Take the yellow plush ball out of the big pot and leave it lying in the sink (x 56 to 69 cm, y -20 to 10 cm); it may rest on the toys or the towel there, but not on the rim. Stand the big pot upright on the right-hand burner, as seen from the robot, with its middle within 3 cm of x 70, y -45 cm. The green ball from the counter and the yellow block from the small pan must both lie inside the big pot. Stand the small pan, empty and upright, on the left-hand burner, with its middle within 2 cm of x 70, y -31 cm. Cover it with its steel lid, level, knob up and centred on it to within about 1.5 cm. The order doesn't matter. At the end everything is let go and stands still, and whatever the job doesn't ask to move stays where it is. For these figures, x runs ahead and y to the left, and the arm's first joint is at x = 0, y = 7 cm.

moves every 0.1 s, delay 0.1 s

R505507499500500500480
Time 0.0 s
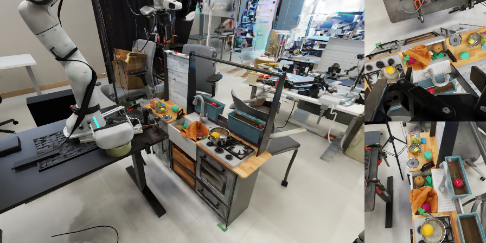C532 R478545516497599510458489590089e366484471

R510514498500500500480
R519525496499501500484
R526534495499501499493
R531540494
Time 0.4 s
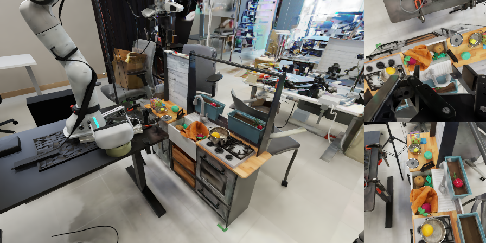C532 R480549515497599510459490591069e368483472

R532542493
R533541492499500499500
R533540493
R533539493
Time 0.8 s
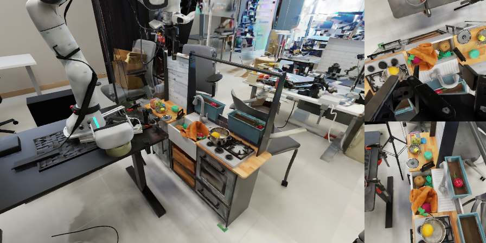C532 R488562514497600508460491591070e375483476

R532539494500500499500
R532539494
R533538495500500499500
R533538495
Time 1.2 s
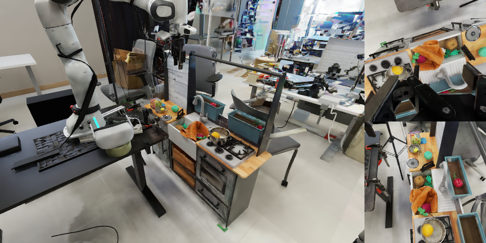C532 R496574512497600507461493592070e383483480

R534538495500500499500
R536537495
R538536495500501499500
R539536495
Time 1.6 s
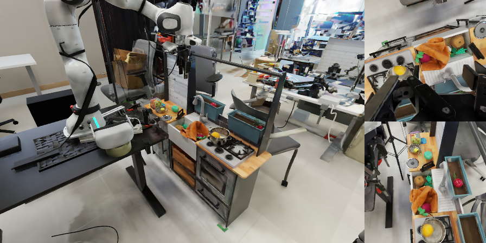C532 R504586510498600506462494592070e392485485

R539536495
R539537495500500499500
R540537494
R540537494499500499500
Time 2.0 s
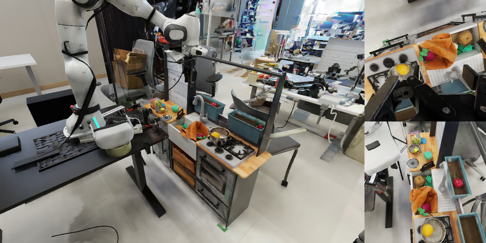C532 R512598509498600505463494593070e402489490

R541537494
R541538495
R541538495500500499500
R541538495
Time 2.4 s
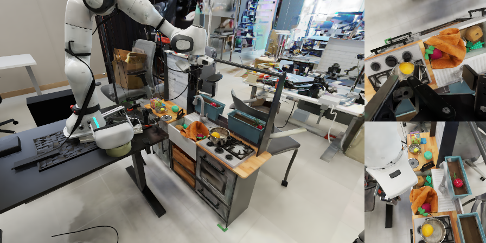C532 R520609507498600504464496593070e413495494

R541539496500500498500
R541539497
R541539497500500498500
R541539497
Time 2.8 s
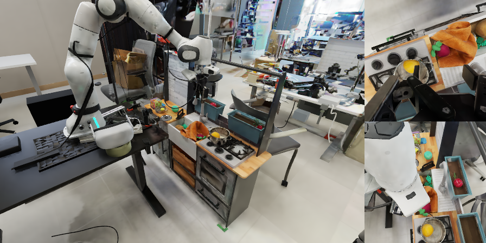C532 R529621505498600502465497594070e423502498

R541539497500500499500
R541539497
R542540498500500498500
R542540498
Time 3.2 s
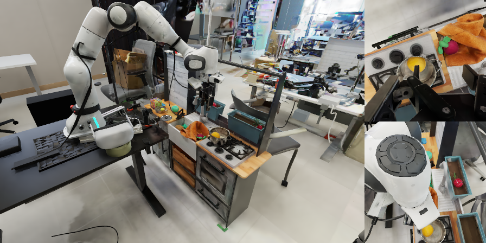C532 R537633503498600501466498594070e432512500

R542541498
R542540498501500498500
R541538498
R535529499
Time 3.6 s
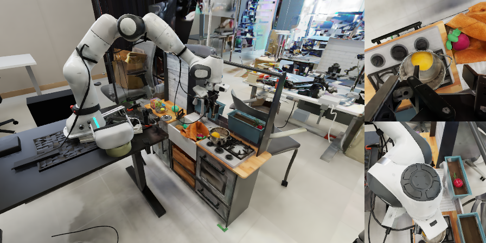C532 R545644501498600499467500594070e440523500

R531524500
R527519501502500499500
R524516501
R520514502
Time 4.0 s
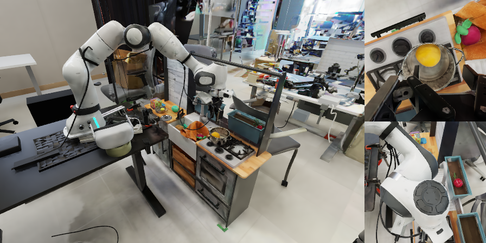C532 R552652500500600499467501594070e446533500

R517512502
R513507503
R512506503502501500500
R511505503
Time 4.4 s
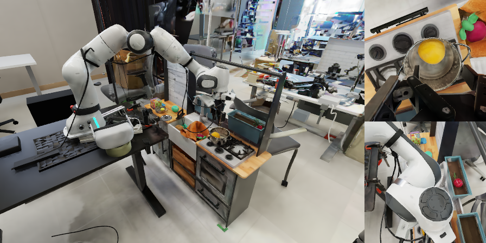C532 R555656500500600499466501594070e448538499

R510506502
R510507502
R509506502
R508504502
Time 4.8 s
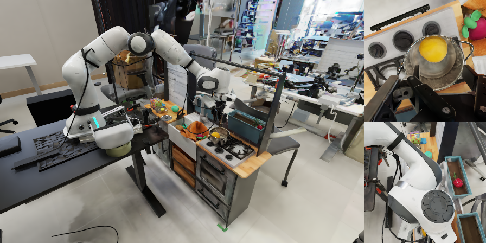C532 R557658500501600498466502594070e449541499

R507502503
R505500503
R505499503
R504499503
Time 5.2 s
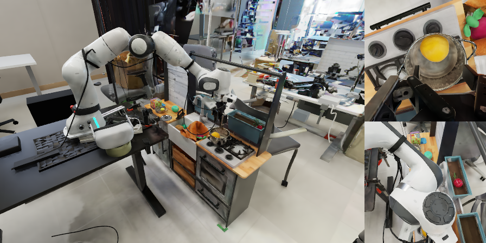C532 R558659499501600498466502594070e449542499

R504499503
R503499502
R502500502
hold
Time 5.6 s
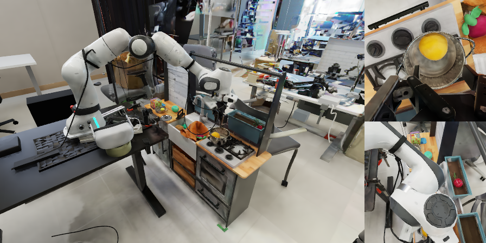C532 R559659500500600500467500594070e450543498

hold
hold
hold
hold
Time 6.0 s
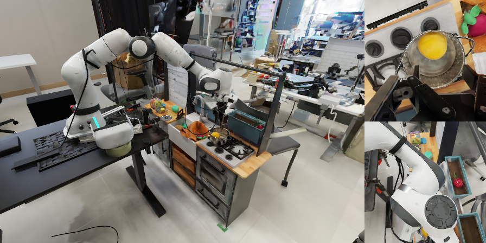C532 R559659500500600501467499595070e450544498

hold
R499508498499499500500
R499516497499498500500
R499530496499497500500
R501539495499496500500
R504533496500496499500
R507531496500496498500
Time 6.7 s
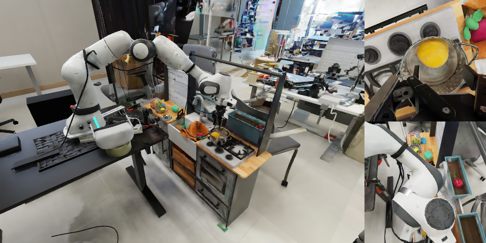C532 R557666500497600500467499594070e451548498

R508527497500497497500
R509524498500497497500
R508517499500497497500
R508515499500497497500
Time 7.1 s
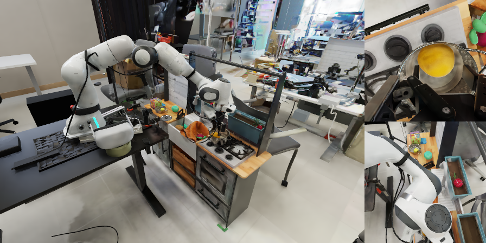C532 R557674499497600500466499594070e452554497

R508514499500497496500
R507513499500497496500
R506512499500497497500
R506511499500497497500
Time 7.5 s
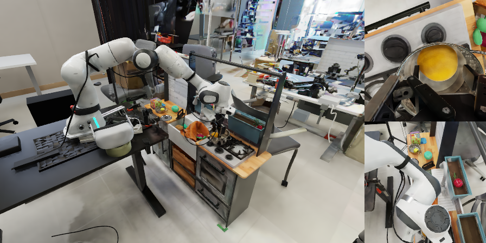C532 R557678499497600500466499594070e453557497

R506510498500498497500
R506510498500498497500
R506510498500498497500
R506508499500498497500
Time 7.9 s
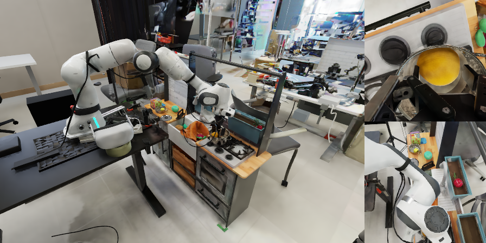C532 R557681499497600500466499594070e453559497

R506505499500498497500
R506503499500498497500
R506502499500498497500
R506501499500498497500
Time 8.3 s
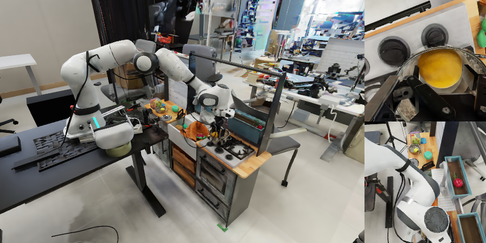C532 R557682499497600500466499594070e453561497

R506501499500498497500
R504502499
R502501499
hold
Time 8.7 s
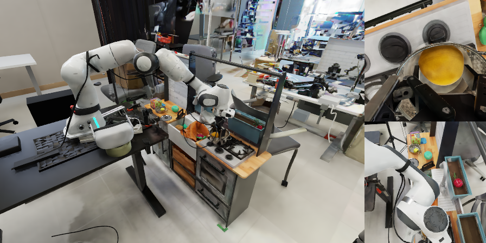C532 R558682499500600500465500594070e453561497

hold
hold
hold
hold
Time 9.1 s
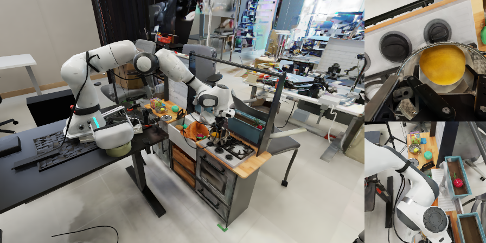C532 R558682499500600500464500593070e453561497

R499500500500500501460
R499500500500500501460
R499500499500500501460
R499500499500500501460
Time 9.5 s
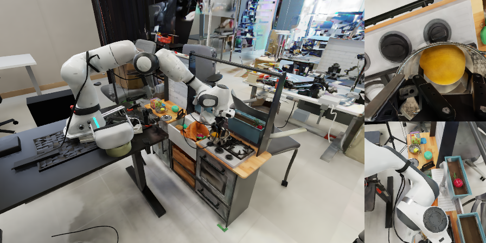C532 R558682499500600500464500593055e453561497

R499500499500500501460
R499499500500500501460
R499499500500500501460
hold
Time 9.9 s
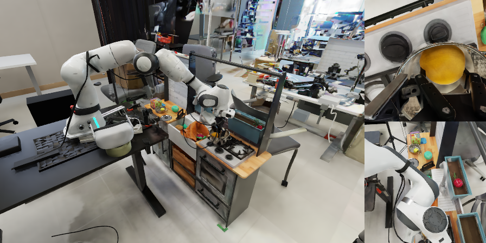C532 R558682499500600500464500593053e453561496

hold
hold
hold
R500492500
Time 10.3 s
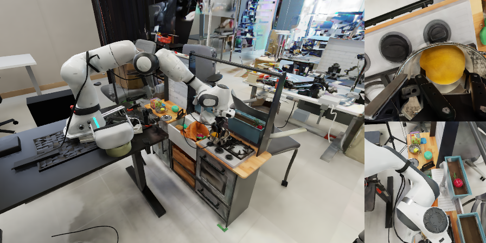C532 R558682499499600500464500593053e453561496

R500483500
R500469500
R499456499
R495447501
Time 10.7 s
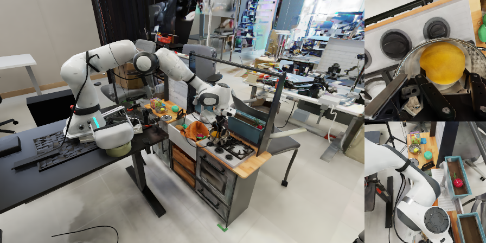C532 R560679500500600501464500593053e453559496

R490444502
R479452511499502500490
R470462521499503499490
R462478531498504498490
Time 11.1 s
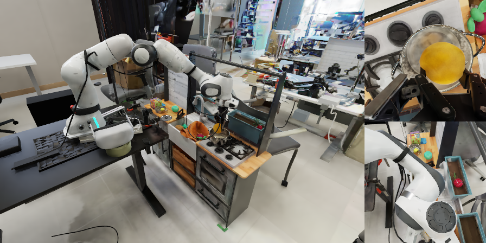C532 R561665502501600502464499593053e451550497

R459489536498506497490
R457497537498507496490
R457500535499508495490
R459499533499508495490
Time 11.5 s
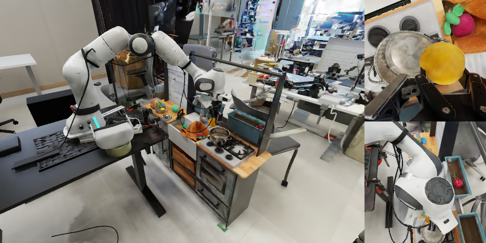C532 R553663514503600501466500594053e447540504

R460498532500509495490
R461496532500509495490
R461495532501509495490
R462495532501509494490
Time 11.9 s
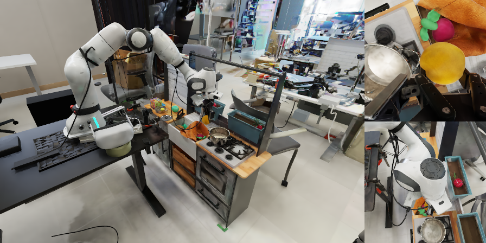C532 R545665526507600501470501595053e443535511

R462495531501509494490
R462496531501509494490
R463496530500509495490
R464496529500509495490
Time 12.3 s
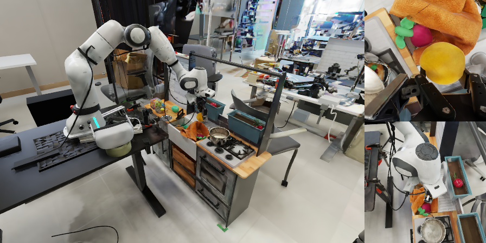C532 R536667539511599502475501597053e439532517

R465495529501509494490
R466495529501509494490
R466495528501509494490
R467495527501509494490
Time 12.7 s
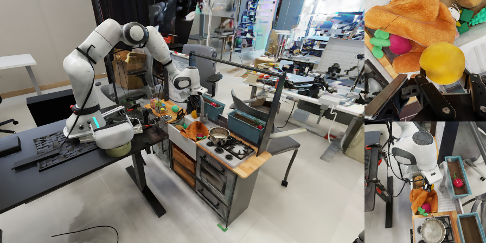C532 R528669552514599502479501598053e434530524

R468496527501509494490
R469500525501509494490
R471504524501509494490
R476513520501508494490
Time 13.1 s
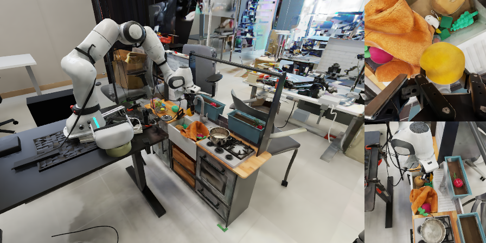C532 R519670564517598502484500599053e428530531

R482521516501508494490
R490530509500507494490
R496537504500506494490
R503540500500505495490
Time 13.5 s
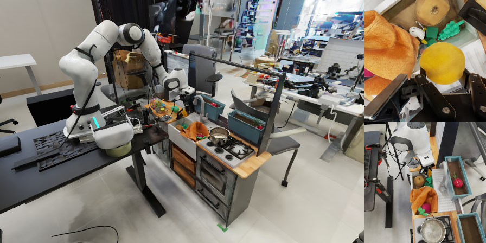C532 R512677571520598502488500599053e425534536

R508541500501505495490
R511541500501504496490
R512539500502504496490
R512529500502504496490
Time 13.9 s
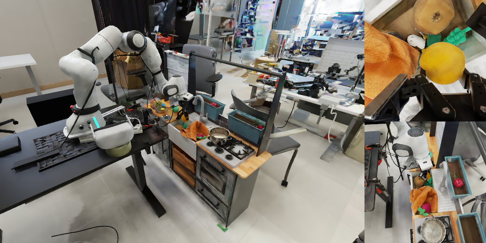C532 R511689571521598501489502599053e427543540

R512525500502504496490
R512520500502504497490
R511517501502503497490
R510515500502503497490
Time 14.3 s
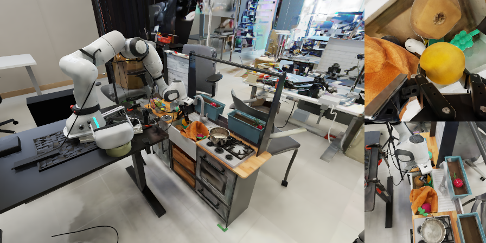C532 R512698571521598500489502599053e428551540

R509512499502503497490
R508510499502503497490
R507509499502503497490
R507508499502503497490
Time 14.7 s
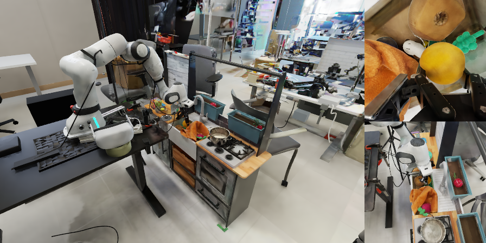C532 R513702571521598500489502599053e429555540

R507508499502504497490
R507507499502504497490
R507505499502503497490
R506502498502503497490
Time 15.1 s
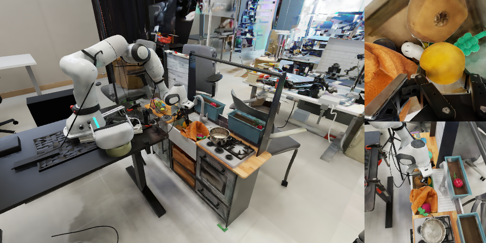C532 R513704572521598500490502599053e430558540

R506500498502503497490
R505499498502503497490
R505498498502503497490
R505498498502503497490
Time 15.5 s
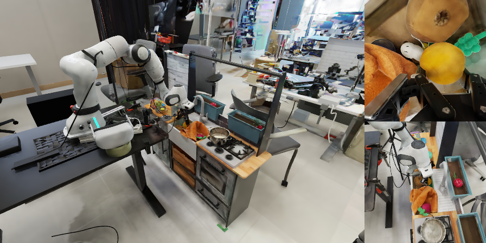C532 R514705572522598501490501599052e430559540

R504499498501503498490
R502499498
R501499498
R500499498
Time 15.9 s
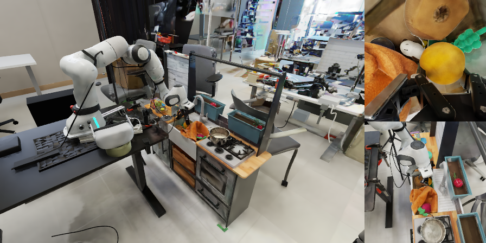C532 R515705572523597502492500600052e430559540

hold
R499499498
R499499498
R499499498
R499499498
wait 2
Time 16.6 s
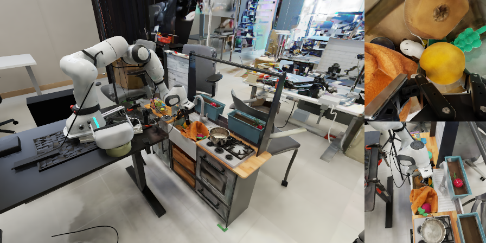C532 R515705571523597502493500600052e430559540

hold
hold
hold
hold
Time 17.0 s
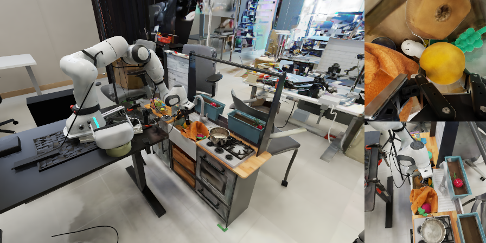C532 R515705571524597501493500600052e430559540

R499499501500500500516
R499499501500500500516
R500499500501500500516
R500499500501500500511
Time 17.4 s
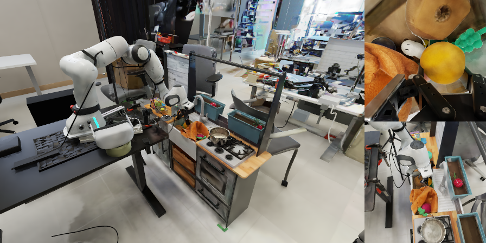C532 R515705571524597501492501600062e430559540

hold
R501498502
R501498502
R501498502
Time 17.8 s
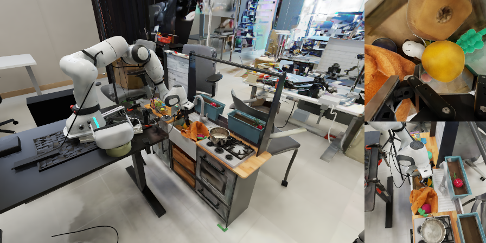C532 R514705571524597501493501600068e430559540

R501498502
R501498502
R501498502
R501498502
R500490502
R499481502
R498467501
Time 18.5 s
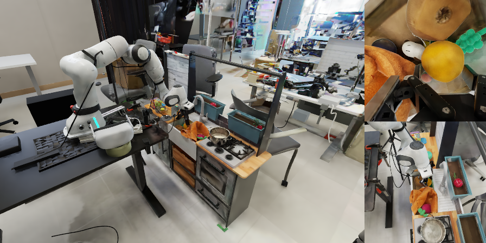C532 R514705571523597502493500600068e430558540

R497456502
R496447502
R495443502
R492442501
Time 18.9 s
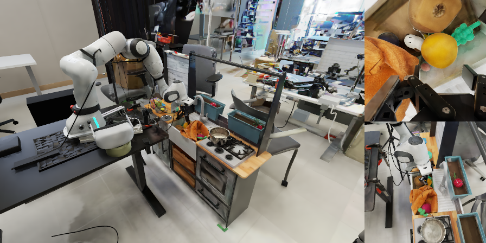C532 R515694572524597503493498600068e429549539

R486448495497499501500
R477455494496499503500
R471460496495500505500
R463469503495501506500
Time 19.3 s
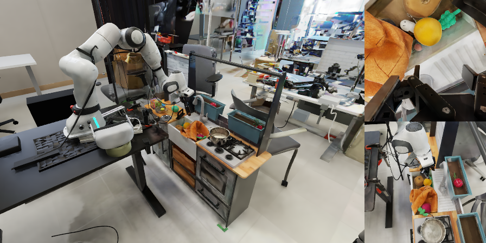C532 R515677574526596506493496600068e425536538

R458476509496502507500
R454487515496504507475
R453495517496505508475
R454501518496505508478
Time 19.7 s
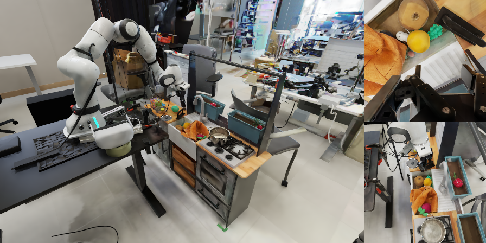C532 R504669580522597505493496600061e418528539

R457503518497505508487
R459503519497506507500
R459502519497506507500
R459501520497506507500
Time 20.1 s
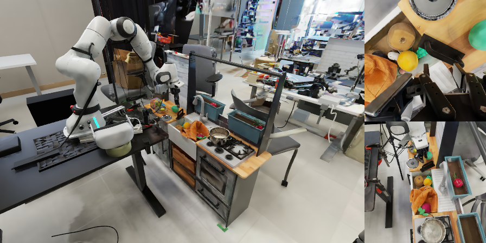C532 R492669588516599504497496600043e412526542

R458501521497506507500
R459501521496506507500
R459501521496506507500
R460501522496506507500
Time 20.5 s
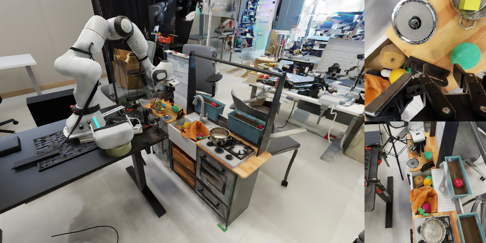C532 R480669597510599504501496600043e407525545

R461501523497506507500
R463503524497506507500
R466505524497505506500
R475506518497504505500
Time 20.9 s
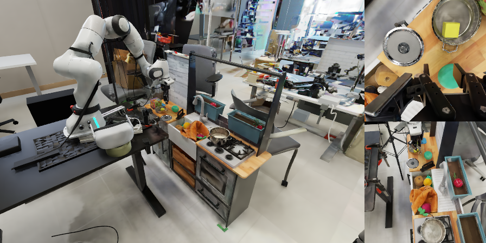C532 R468669604505600503505497600043e402524547

R480510515497504504500
R484513512497504504500
R486516510496503503500
R489517509496503502500
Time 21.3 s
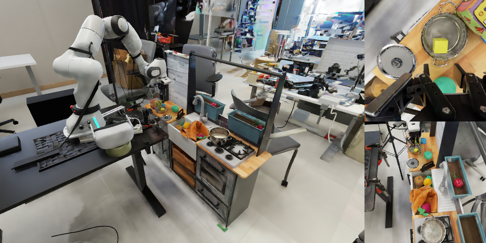C532 R461669609502600503507497600043e399524548

R491518508496502502500
R495516506496502501500
R496516505497502501500
R497517505497502501500
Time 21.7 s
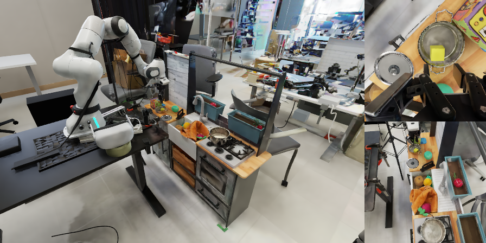C532 R458671611501600503507497600043e399525549

R496517505497502501500
R496518506497502501500
R497518506497502501500
R499516505497502500500
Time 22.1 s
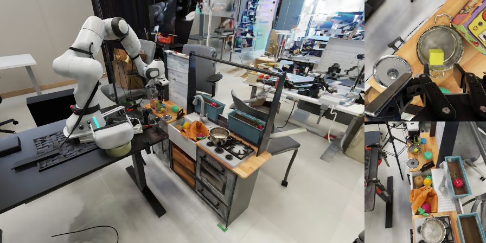C532 R456672612500600503507497600043e398526550

R501514503497502500500
R501513502497502500500
R502512502497502500500
R502512502497502500500
